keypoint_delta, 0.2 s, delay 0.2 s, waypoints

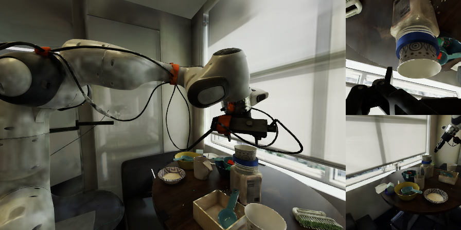R 267 142 493, 37 82 44, -79 2 62, 88. Camera 400, 0 6 100, 100 2 0

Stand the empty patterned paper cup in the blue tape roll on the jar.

R495498500500503497495498505
